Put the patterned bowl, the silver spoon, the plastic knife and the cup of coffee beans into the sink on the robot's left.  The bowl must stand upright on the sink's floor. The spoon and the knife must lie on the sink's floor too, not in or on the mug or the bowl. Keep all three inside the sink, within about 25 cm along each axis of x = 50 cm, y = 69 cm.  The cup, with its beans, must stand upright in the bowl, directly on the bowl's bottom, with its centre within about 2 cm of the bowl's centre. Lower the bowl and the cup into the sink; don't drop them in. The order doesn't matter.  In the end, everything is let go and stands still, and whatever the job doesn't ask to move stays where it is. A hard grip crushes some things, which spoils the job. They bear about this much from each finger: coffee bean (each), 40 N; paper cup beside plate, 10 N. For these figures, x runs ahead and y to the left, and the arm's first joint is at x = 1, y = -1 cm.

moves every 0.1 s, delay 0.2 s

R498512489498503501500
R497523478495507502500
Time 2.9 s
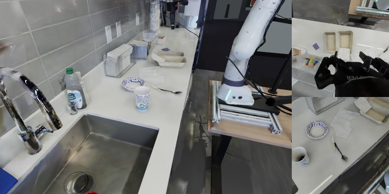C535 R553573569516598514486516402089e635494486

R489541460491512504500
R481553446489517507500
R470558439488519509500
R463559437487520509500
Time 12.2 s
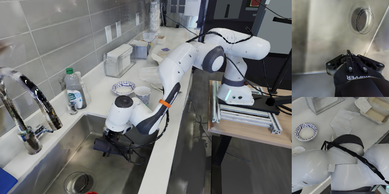C535 R451681382466594501406466503000e566575439

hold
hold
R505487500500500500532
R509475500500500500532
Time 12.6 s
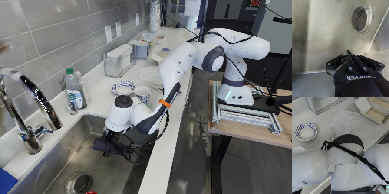C535 R451681382466594502406466503000e566574439

R502466501500500500530
R496461505500500499520
R497453512500498499511
R501448518500495498500
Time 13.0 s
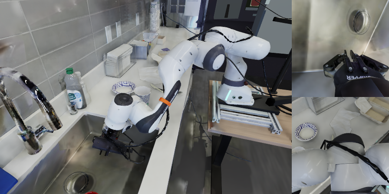C535 R449674381464593501407464503030e566570439

R509435525500491498500
R518423530500488498500
R528416536500486498500
R536414540499484498500
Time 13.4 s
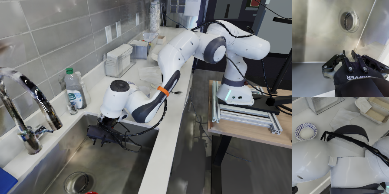C535 R445658386462593501407462499032e567558442

R544421550499483498500
R549428558498483499500
R553437566498483499500
R556442570498483499500
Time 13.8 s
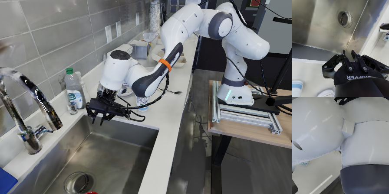C535 R447634398462592497408462488032e572536452

R558447571498483499500
R558448571498483500500
R558457574497482501500
R558465576498482502500
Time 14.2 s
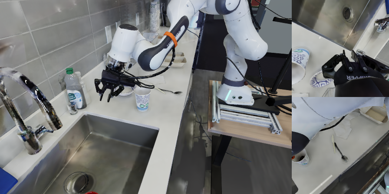C535 R455617420463593492411462476032e582517466

R557482580498482503500
R556495582499482503500
R554513581499483504500
R551525579500484504500
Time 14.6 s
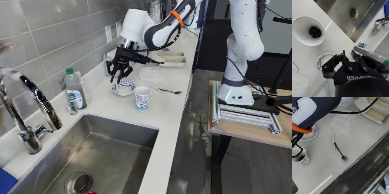C535 R466609443465592483415461463032e594506477

R548534575500485505500
R545539572501485505500
R540537565501487505500
R536533559502488504500
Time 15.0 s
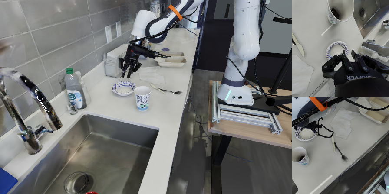C535 R476618467467591476422459453032e599503484

R529526546502490504500
R523522535502492504500
R517515519501494503500
R513509508501496502500
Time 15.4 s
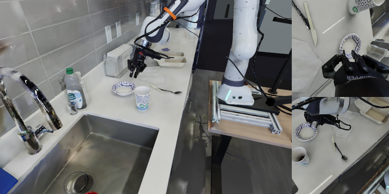C535 R484626484467590472428457445032e600503489

R510504501501498502500
R509502499
R509502499
R509502502
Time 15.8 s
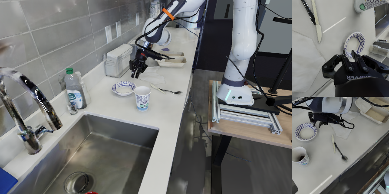C535 R485628485467590471430457444032e599503490

R508502503
R507500504
R505498502
R503496501
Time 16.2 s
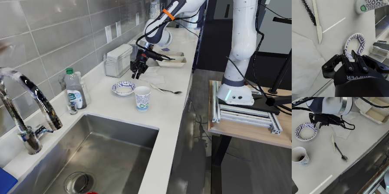C535 R486629485467590471430456443032e600503490

R502496500
R501497500
hold
hold
